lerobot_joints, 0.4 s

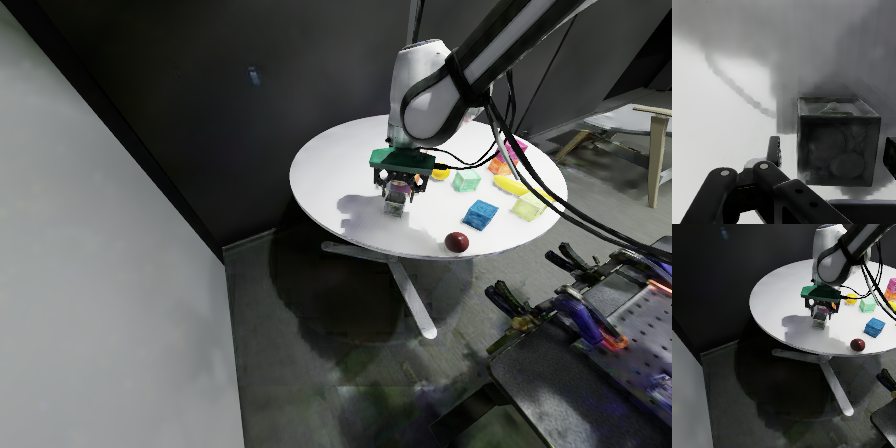R joints 9 36 6 -110 -6 144 71, 596 167 53, -2 0 -100, 77 64 -2, 76. Camera 222 510 455, 65 -25 -71, -43 -90 -8
{"j1.pos": 9.5, "j2.pos": 35.6, "j3.pos": 6.3, "j4.pos": -110.1, "j5.pos": -5.8, "j6.pos": 144.4, "j7.pos": 70.8, "grip.pos": 87}

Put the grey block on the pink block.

{"j1.pos": 9.9, "j2.pos": 38.4, "j3.pos": 5.9, "j4.pos": -108.9, "j5.pos": -6.0, "j6.pos": 147.5, "j7.pos": 71.1, "grip.pos": 87}
